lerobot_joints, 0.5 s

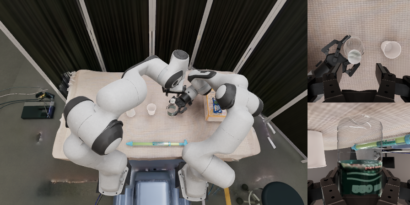R joints -34 46 32 -112 25 93 -11, 393 -105 89, -67 70 -26, -73 -68 3, 58. L joints -12 -4 -28 -122 -2 117 97, 398 -90 299, -1 1 -100, 2 100 1, 52. Camera -163 -2 1200, 48 2 -87, 6 -100 1
{"right_j1.pos": -34.2, "right_j2.pos": 45.7, "right_j3.pos": 31.8, "right_j4.pos": -112.4, "right_j5.pos": 25.2, "right_j6.pos": 93.3, "right_j7.pos": -10.6, "right_grip.pos": 68, "left_j1.pos": -12.3, "left_j2.pos": -4.0, "left_j3.pos": -27.8, "left_j4.pos": -121.6, "left_j5.pos": -2.0, "left_j6.pos": 117.1, "left_j7.pos": 97.1, "left_grip.pos": 61}

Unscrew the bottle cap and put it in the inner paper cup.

{"right_j1.pos": -34.2, "right_j2.pos": 48.3, "right_j3.pos": 31.6, "right_j4.pos": -110.6, "right_j5.pos": 25.2, "right_j6.pos": 93.3, "right_j7.pos": -12.3, "right_grip.pos": 21, "left_j1.pos": -13.2, "left_j2.pos": -1.9, "left_j3.pos": -28.0, "left_j4.pos": -120.5, "left_j5.pos": -1.1, "left_j6.pos": 118.6, "left_j7.pos": 94.5, "left_grip.pos": 61}
